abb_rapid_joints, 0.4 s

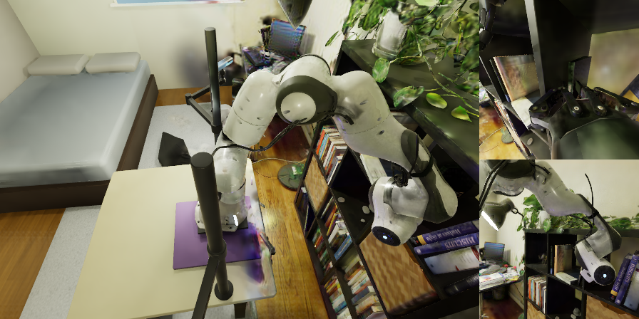R joints -14 19 -13 -124 115 110 35, 676 -112 534, 84 53 -8, 53 -85 0, 29. Camera -35 -528 1156, 8 69 -72, 99 -12 0
MoveAbsJ [-13.6,18.8,-13.3,-124.1,115.2,109.6,34.6], vmax, fine, tool0;
g_MoveTo 28.7;

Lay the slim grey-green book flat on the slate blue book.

MoveAbsJ [-12.9,21.4,-12.4,-120.4,117.5,110.5,35.3], vmax, fine, tool0;
g_MoveTo 28.1;
